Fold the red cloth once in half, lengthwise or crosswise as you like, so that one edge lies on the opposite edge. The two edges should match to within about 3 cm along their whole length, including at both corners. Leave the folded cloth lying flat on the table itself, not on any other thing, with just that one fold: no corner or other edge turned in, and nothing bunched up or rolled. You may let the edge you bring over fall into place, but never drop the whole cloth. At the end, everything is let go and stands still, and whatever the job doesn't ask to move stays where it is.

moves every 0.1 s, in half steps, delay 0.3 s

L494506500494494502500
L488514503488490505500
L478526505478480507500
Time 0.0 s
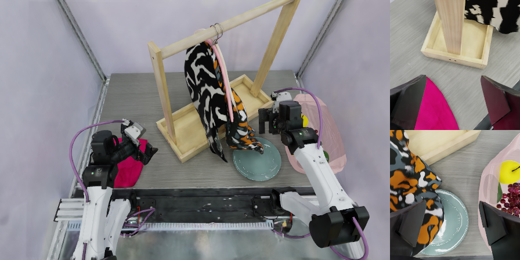C560 R576690368502562578599491505086 L451686347560539570574505433087

L472532507470472508500
L466532508466466510500
L460526508467462512500
L458520510467460512500
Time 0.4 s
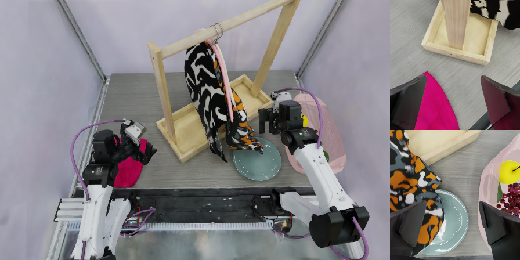C560 R576690368502562578599491505086 L448691347554547569578501438087

L456518510469458512500
L456520510467458512500
L456520510469456512500
L458518510469458514500
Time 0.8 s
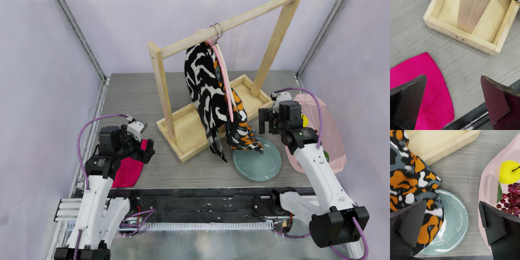C560 R576690368502562578599491505086 L444698347542562566586496449087

L460516510473460511500
L470504510482468509500
L474498509486472507500
L478494509488476507500
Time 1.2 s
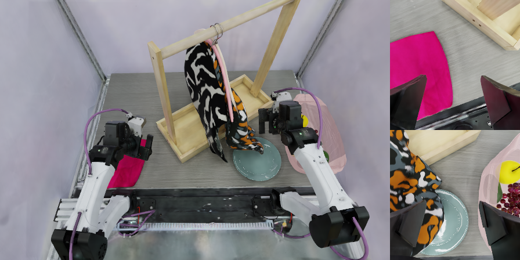C560 R576690368502562578599491505086 L438704347525578558594495467087

L481488511492478504500
L483490511492480504500
L486490509494482504500
L487488511494484504500
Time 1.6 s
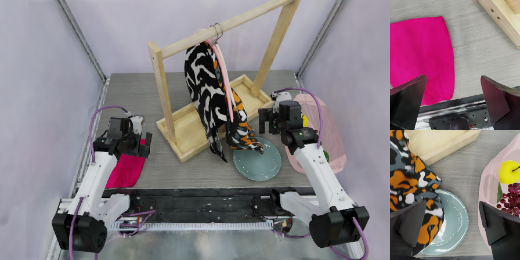C560 R576690368502562578599491505086 L435709347514586550598496479087

L487490513496482504500
L487490513496484504500
L491486511500486502500
L495480510502490500500
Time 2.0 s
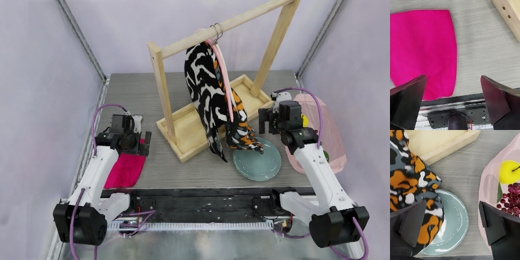C560 R576690368502562578599491505086 L433711347508590544599497486087

L497476510506494500500
L499476510506494500500
L499478510506496500500
L499480510506496500500
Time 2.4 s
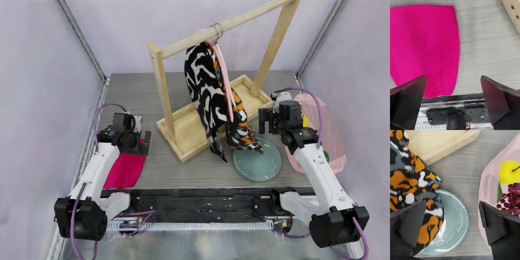C560 R576690368502562578599491505086 L432712347506591541599498490087

L498488506
L500496502
hold
hold
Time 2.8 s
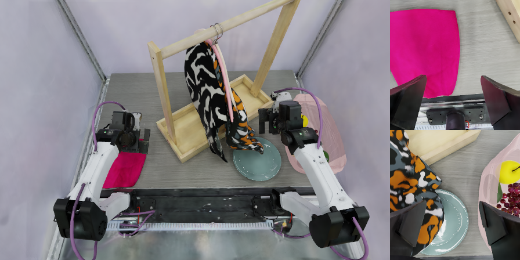C560 R576690368502562578599491505086 L432709349505590544600498491087

L502512500492500500485
L504524502482500501485
L506542504468500502476
L508558506458500504485
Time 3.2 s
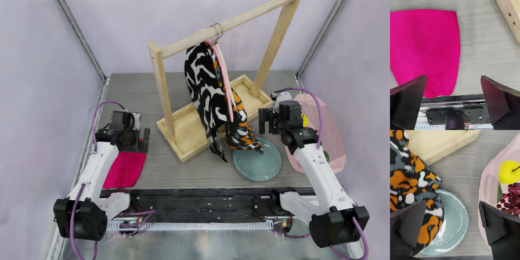C560 R576690368502562578599491505086 L432709349505590544600498492083

L510564503452500505476
L512566501450500505485
L512562499452498505480
L510564495452498503489
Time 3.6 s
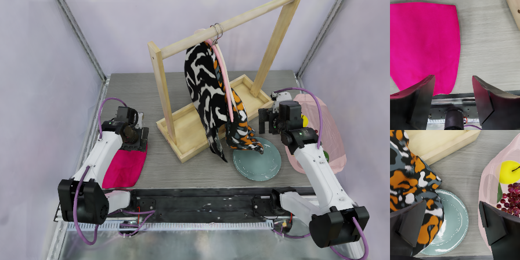C560 R576690368502562578599491505086 L432715350504596529600498493057

L507566490464498502492
L505570488474500501500
L505568486486500501500
L505570490492502500500
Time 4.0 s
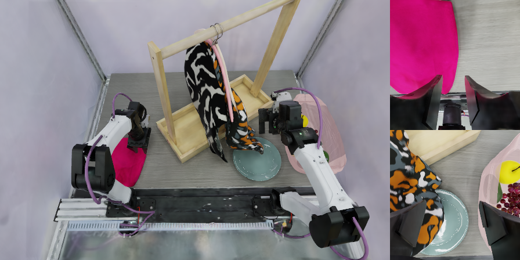C560 R576690368502562578599491505086 L434725352501600506600499494035

L503562484494502498500
L503550482494502498500
L503532484
L501524484
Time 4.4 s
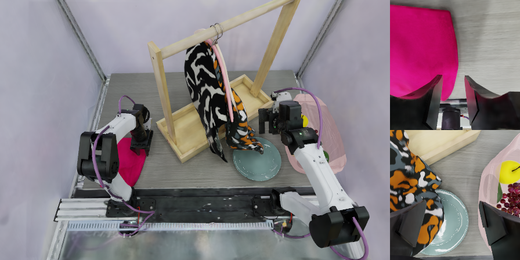C560 R576690368502562578599491505086 L434733352501600499600499495034

L501520480492502500500
L501520476490502501500
L501520474490502501466
L501520474490502501466
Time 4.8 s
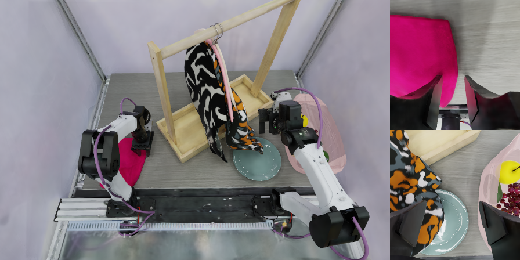C560 R576690368502562578599491505086 L434735353501600501600499495034

L503518476490502499479
L501516476490502499492
L501516476490502501492
L499514478492502500492
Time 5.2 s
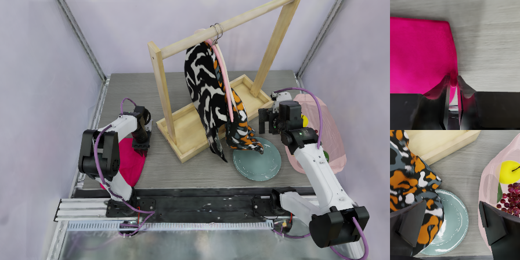C560 R576690368502562578599491505086 L434736353500600501600500495009

L497498484494500500492
L495482490
L492462498498498500492
L490444507502498500492
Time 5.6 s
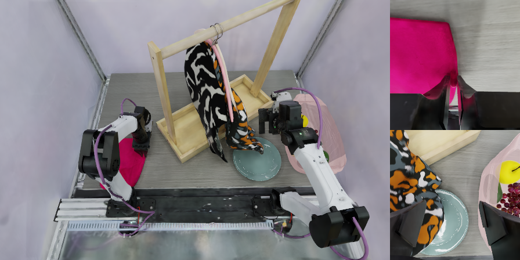C560 R576690368502562578599491505086 L434736353500600501600500495009

L489430517504496500492
L488420529510496499492
L489430527512496497492
L491446521512498497492
L495460512510500499492
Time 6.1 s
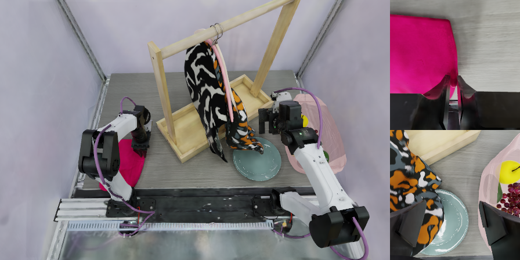C560 R576690368502562578599491505086 L434733352500600497600500495009

L497466512508500500492
L497466516510500499492
L497466516510500497492
L497470516510500499492
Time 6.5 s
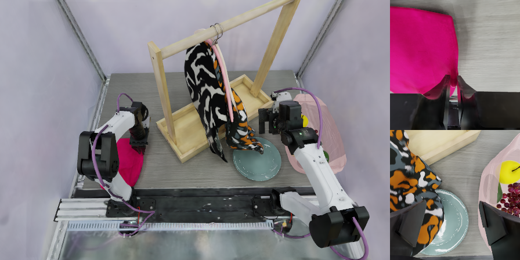C560 R576690368502562578599491505086 L433729353500600499600500497009

L499478512508500500492
L500492506
hold
hold
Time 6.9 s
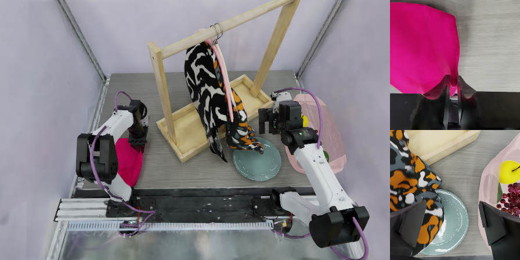C560 R576690368502562578599491505086 L432725355500600502600500498009

hold
L490482503500498500508
L478460505502496500500
L456432510502494500500
L439414513504494500500
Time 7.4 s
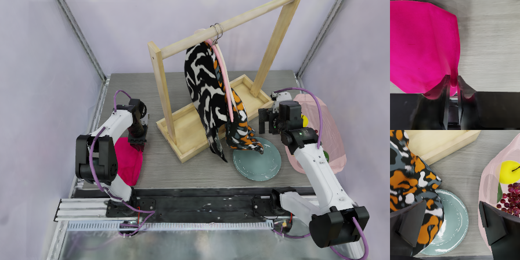C560 R576690368502562578599491505086 L432725355500600503600500497009

L426422508
L422438500
L435460491494504498500
L433480492492504496500
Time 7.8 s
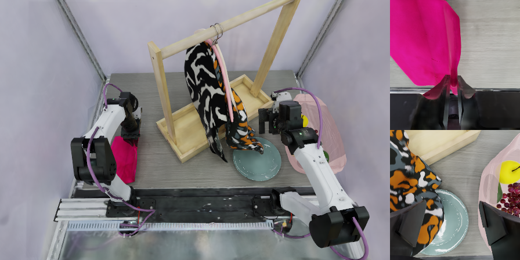C560 R576690368502562578599491505086 L425715358500600506600500502009

L430496494492506496500
L432508494492504496500
L430526496492506496500
L430536498494506496500
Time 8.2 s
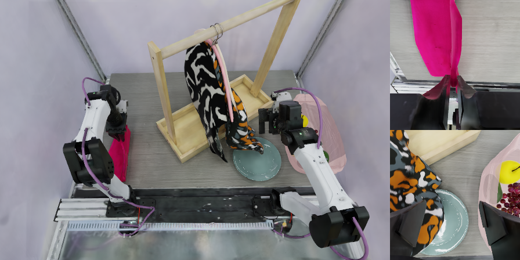C560 R576690368502562578599491505086 L413707359499600507600501504009

L436538501496506496500
L434550508
L435558514502504498500
L441560515
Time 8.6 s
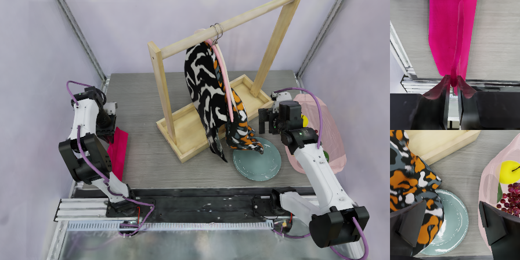C560 R576690368502562578599491505086 L400710356500600503600500505009

L441570511500500498500
L448574509498500496500
L456574506
L468566504496500496500
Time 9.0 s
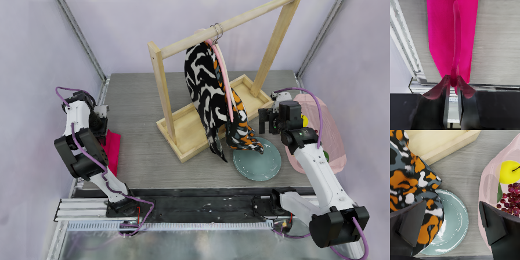C560 R576690368502562578599491505086 L390715357500600504600500506009

L480558503496500496500
L488554501496498496500
L490552499494498496500
L490556499494498496500
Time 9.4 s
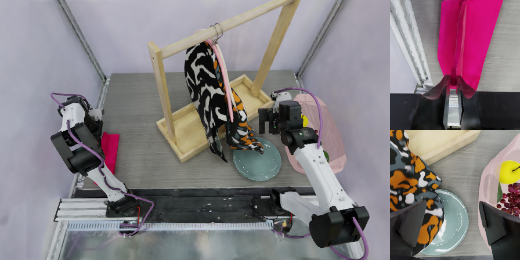C560 R576690368502562578599491505086 L383722358500600503600500507009

L490560499492498496500
L496560498492498494500
L500562500492498494500
L504564500492498492500
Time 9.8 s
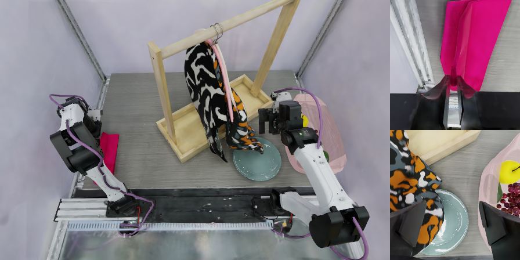C560 R576690368502562578599491505086 L381723358499600503600501508009

L508564500491498490500
L510554497493498490500
L512546497496498492500
L514536495496498492500
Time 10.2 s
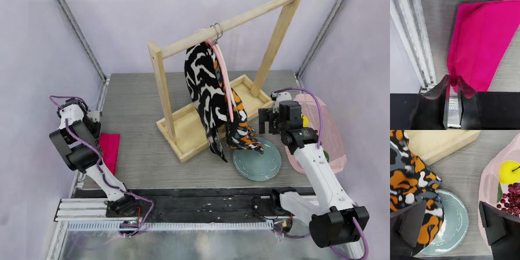C560 R576690368502562578599491505086 L379726358498600501600502508010

L514532495498498492500
L514532495496498492500
L514532495496498492500
L514530495496498494500
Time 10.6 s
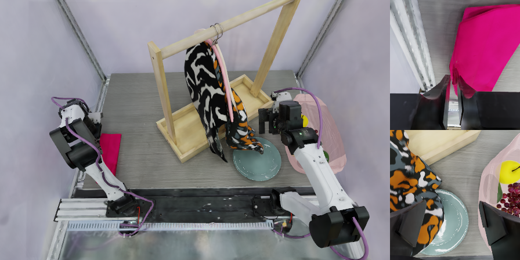C560 R576690368502562578599491505086 L379728358499600499600501508010

L512522495498498494500
L510512495
L504504496
L504502498
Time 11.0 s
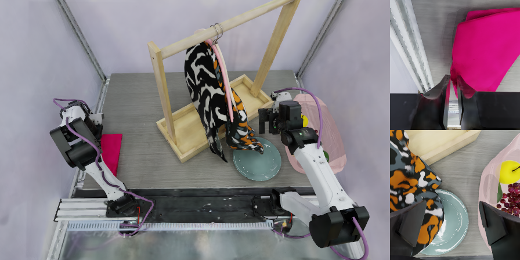C560 R576690368502562578599491505086 L379731358501600499600500508010

hold
hold
hold
hold
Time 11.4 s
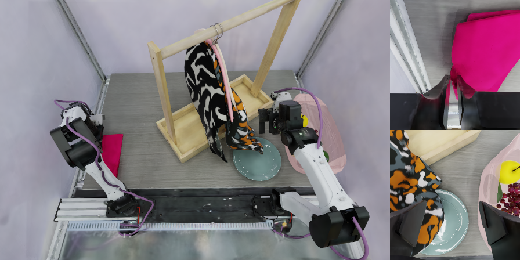C560 R576690368502562578599491505086 L380732358502600499600498509010

hold
L498498500500500500525
L500498500500500500525
L498498500500502500519
L498494500
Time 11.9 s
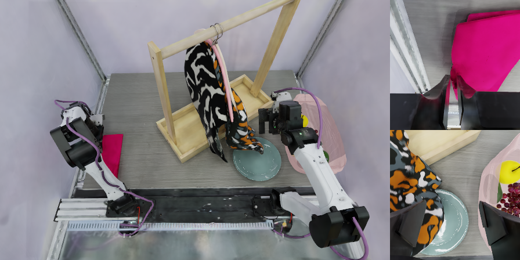C560 R576690368502562578599491505086 L381733358502600498600498509015

L496494502
L498494502
L498494502
L498474502
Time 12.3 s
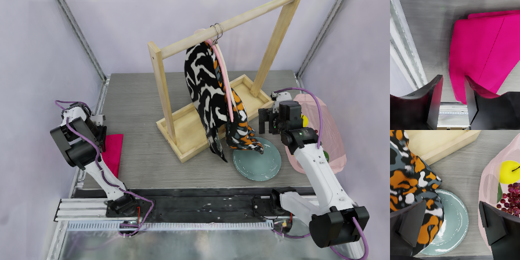C560 R576690368502562578599491505086 L381733358503600498600497509034

L496452502
L500418506512500503512
L503388512526500507512
L511364513540500508518
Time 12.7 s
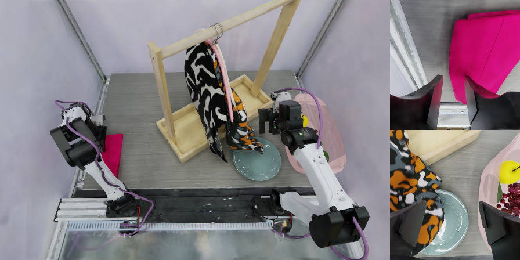C560 R576690368502562578599491505086 L381733357503600497600497509034

L513350515550500507511
L513364515548500505512
L513384513542502502506
L509426514528502500500
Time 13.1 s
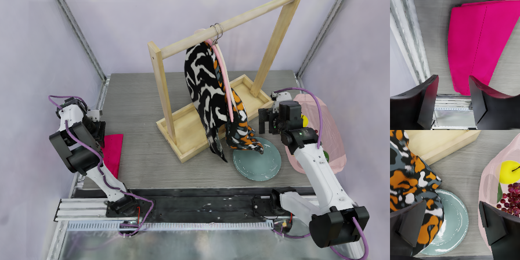C560 R576690368502562578599491505086 L383718358501599511600498509055

L503454512518502501500
L499472510510502501500
L494478508508502502500
L494476508508502504500
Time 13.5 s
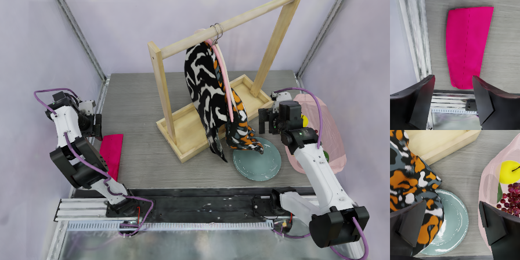C560 R576690368502562578599491505086 L385707359500597525600497509060

L493476510510502503500
L493478510508500504500
L494482506506500504500
L496488504
